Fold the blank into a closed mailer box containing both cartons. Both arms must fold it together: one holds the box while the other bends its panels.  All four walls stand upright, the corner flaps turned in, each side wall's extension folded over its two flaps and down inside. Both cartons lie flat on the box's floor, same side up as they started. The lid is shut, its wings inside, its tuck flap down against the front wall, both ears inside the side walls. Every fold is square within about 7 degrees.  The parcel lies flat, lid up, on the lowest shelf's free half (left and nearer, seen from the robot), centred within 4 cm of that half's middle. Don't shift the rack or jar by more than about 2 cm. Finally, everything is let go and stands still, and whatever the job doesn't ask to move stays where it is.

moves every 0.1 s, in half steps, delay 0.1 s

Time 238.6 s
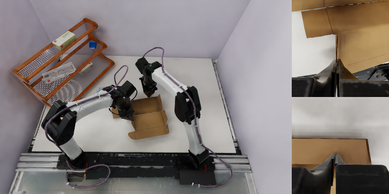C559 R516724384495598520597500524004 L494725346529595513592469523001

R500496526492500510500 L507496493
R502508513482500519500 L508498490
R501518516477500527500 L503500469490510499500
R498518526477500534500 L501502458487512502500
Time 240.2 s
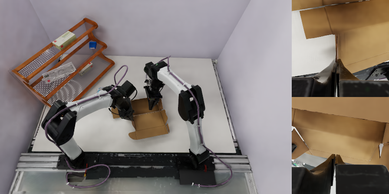C559 R518721360476593473594529517004 L494725345530595512592468523001

R482518567535504510500 L501500504
R480516568537504512500 L501500504
R482516574537504512500 L501500504
R483516579537504512500 L501500504
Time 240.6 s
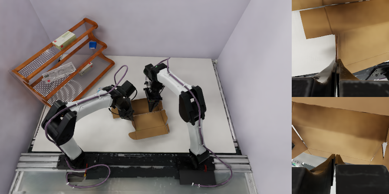C559 R518721357477593472594529518004 L494725345530595512592468523001

R481516584535506510500 L502500503
R483516583535504510500 L502500503
R483516583534504511500 L502500503
R483516583534504511500 L501500504
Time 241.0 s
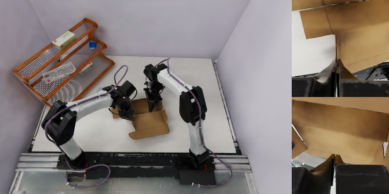C559 R518721357476593473594529518004 L494725345530595512592468523001

R484514580533504510500 L501500504
R483514572530502509500
R484510563527502508500
R486508555523502509500
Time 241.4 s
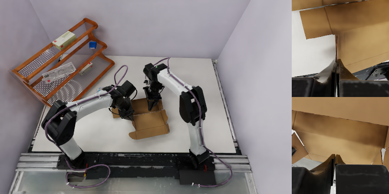C559 R517723361475595479594529520004 L494724346530595512592468523001

R487506545517502508500
R488504532513502506500
R489504519508500504500
R493506507
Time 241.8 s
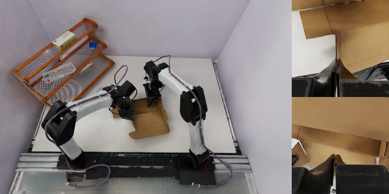C559 R516723366472595487593530521004 L494724346530595512592468523001

R496504498
R498504494
R500504493
R500504493
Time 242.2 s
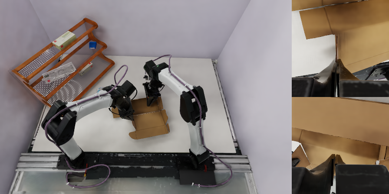C559 R515723368471595489593530521004 L494724346531594512592467523001

R500504493
R500504493
R500504493
R500504493
R501504494
R501504494
R494508494512498499500
R488512493527496501500
R483514497543494503500
R472494509559492506500
R464484529564496513500
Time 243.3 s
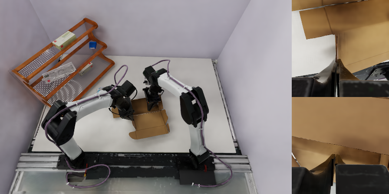C559 R516729363475596492593527525004 L494724346531594512592467523001

R468490543562504517500
R473504547553510518500
R475512545549512516500
R471508543547512517500
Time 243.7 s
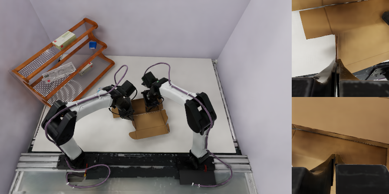C559 R514732363470595511592525532004 L494724346531594512592467523001

R467500544548512518500
R469494540542510516500
R474492537533508514500
R477490537528506513500
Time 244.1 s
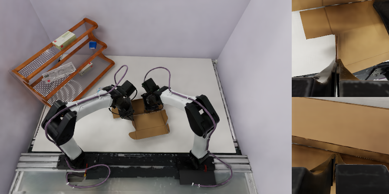C559 R512738365467591526592524532004 L494724346530595512592468523001

R480490535524506511500
R483492528514506507500
R486494522506506506500
R490500514498506501500
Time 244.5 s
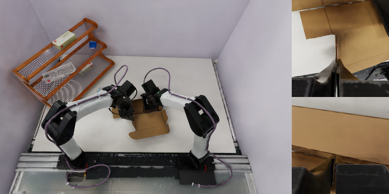C559 R510739367465589531591525532004 L494724346530595512592468523001

R492504513493504500500
R493508507482506498500
R496512501473506496500 L502498496
R497514495471504495500 L504498495
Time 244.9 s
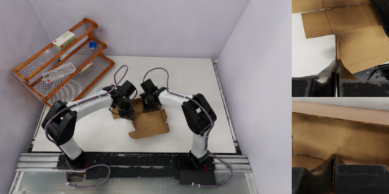C559 R509740367467591527592525530004 L494725346529595513592469523001

R503518491471504495500 L504496495
R506522487472504494500 L505496497
R506528484472504494500 L503496498
R506526484477502494500 L503496498
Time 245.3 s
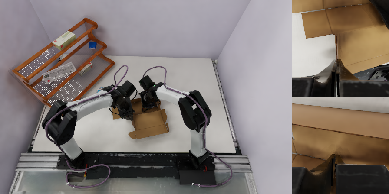C559 R509741368468593516593527526004 L493725346529595513592469523001

R506524484482502495500 L503494498
R507524486488502496500 L503494501
R507524486492502496500 L503494505
R508524487491502494500 L501492509
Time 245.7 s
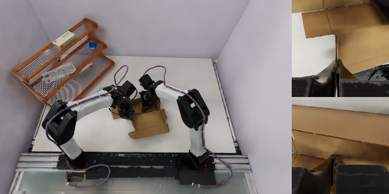C559 R509741368468594512593528524004 L493725346529595513592469524001

R507524486491502494500 L503492512
R508524487492502496500 L501492516
R509524489492502496500 L501492519
R509524489492502496500 L502492518
R511524488492502496500 L501494516
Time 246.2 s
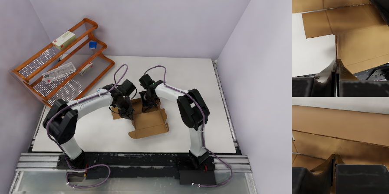C559 R509741368468594512593528524004 L493725347529595511592469524001

R508524487494502494500 L502494513
R509524489494502494500 L502494513
R509524489494502494500 L502494513
R509524489494502494500 L502494513
R511524488494502494500 L503494512
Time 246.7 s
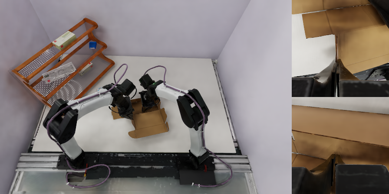C559 R509741368468594511593529523004 L493725347529595511592469524001

R509524489494502494500 L504496509
R511524488494502494500 L503496505
R509524489494502494500 L503496505
R509524489494502494500 L503498505
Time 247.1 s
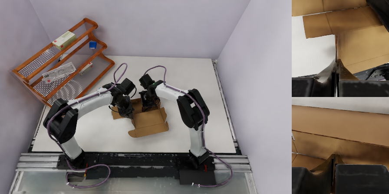C559 R509741368468594511593529523004 L493724348529595511592469524001

R511524488494502494500 L505498504
R511524488494502494500 L505498504
R511524488494502494500 L505498504
R511524488494502494500 L505498504
R511524488494500494500 L505498504
R511524488494500494500 L505498504
R511524488494500494500 L505498504
R509524489494500494500 L503496508
R509522489494502494500 L502496513
R511522488494502494500 L501496516
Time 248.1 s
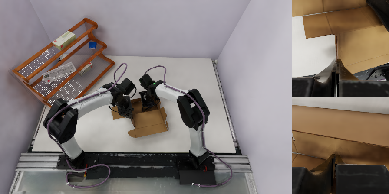C559 R509741368468594511593529523004 L493724348529595511592469524001

R509522489494500494500 L501496519
R511524488494500494500 L501496516
R511524488494500494500 L501496516
R511524488494500494500 L501496516
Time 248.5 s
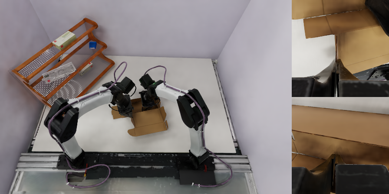C559 R509741368468594512593529523004 L492724350529595511592469522001

R510522486493500493500 L502496513
R510522486493500493500 L503496512
R512524485493500493500 L503496512
R510522486493500493500 L503496512
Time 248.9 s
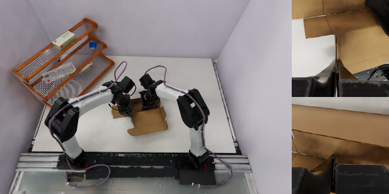C559 R509741368468594512593529522004 L492724350529595511593469522001

R510524486493500493500 L503496512
R512524485493500493500 L502496511502496496500
R510522486493500493500 L504496509
R512522485493500493500 L504498509
R512524485493498493500 L504498509
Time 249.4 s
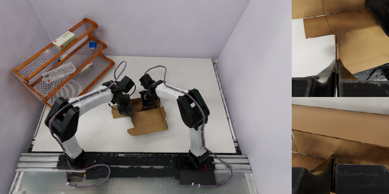C559 R509741368468594512593529522004 L492724351530595510592469522001

R512524485493498493500 L504498509
R512524485493498493500 L504498509
R512522485493500493500 L504498509
R511524483493500493500 L504498509
R512524485493500493500 L504498509
R512524485493498493500 L503498508
R512524485493498493500 L503498508
R511524483493498493500 L503498508
R511522483493500493500 L503498508
R511522483493500493500 L503498508
R511524483493498493500 L504498507
R511524483493498493500 L503498505
R511522483493498493500 L503498505
R511524483493498493500 L503498505
R511524483493498493500 L503498505
R511524483493498493500 L503498505
R511524483493498493500 L503498505
R511524483493498493500 L502498503
R511522483493498493500 L502498503
R509524482493498493500 L502498503
R509524482493498493500 L501500504
R509524482493498493500
R509524482493498493500
R509524482493498493500
R510524479493498493500 L501500504
R509524475493498493500 L500500507
R512526471493498493500 L499500510
R512526468493498493500 L499500513
R512526468493498493500 L499500513
R512526468492498491500 L499500513
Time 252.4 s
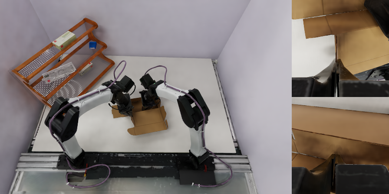C559 R509741369467594513593529522004 L493724351530595511592468523001

R512526468492498491500 L501500512
R512526468492498491500 L501500512
R512526468490498492500 L501500512
R512526468490498492500 L501500512
R512526468490498492500 L501500512
R512526468490498492500 L501500509
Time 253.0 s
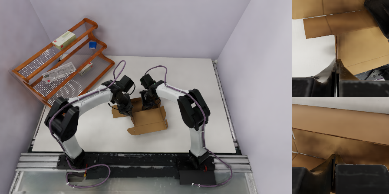C559 R509741369467594513593530522004 L492724351531595511592468523001

R512526468490498492500 L501500509
R512526468489498491500 L503500508
R512526468490498492500 L503500508
R512526468490498492500 L502500506
R512526468489498491500 L502500506
R512526468489498491500 L502500506
R512526468490498492500 L502500506
R512526468489498491500 L502500506
R512526468490498492500 L502502506
R512526468490498492500 L502502506
R514526467489498491500 L502500506
R500500500500500500500 L500500500500500500500
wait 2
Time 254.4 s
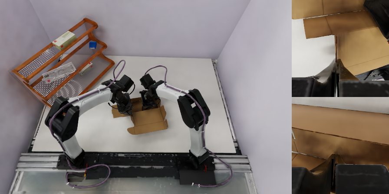C559 R509741369467593514593530522004 L492724352531595511592467524001

R499502496
R499502491 L499502491
R499502491 L499502491
R499502491 L498502489
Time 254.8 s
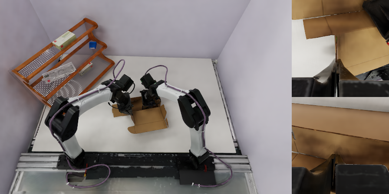C559 R509741370467593515593530521004 L493723353532594512591466524001

R499502491 L499502491
R499502491 L499502491
R501490494497498492500 L496502491
R503478498497498488500 L496502491
R507468500497498481500 L496504491
R509460499497498478500 L492510484493502504500
R511448498498498482500 L483516475491502508500
